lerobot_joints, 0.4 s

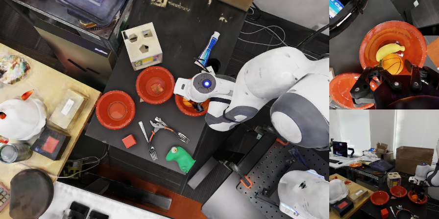R joints -17 57 6 -118 -42 173 -40, 495 -31 37, 0 0 -100, -92 39 0, 70. Camera 482 174 1144, 7 -8 -99, -75 -67 1
{"j1.pos": -17.3, "j2.pos": 56.5, "j3.pos": 6.4, "j4.pos": -118.5, "j5.pos": -42.0, "j6.pos": 173.5, "j7.pos": -40.4, "grip.pos": 80}

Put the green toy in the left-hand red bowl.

{"j1.pos": -18.7, "j2.pos": 50.1, "j3.pos": 8.1, "j4.pos": -124.0, "j5.pos": -41.5, "j6.pos": 172.2, "j7.pos": -39.7, "grip.pos": 80}
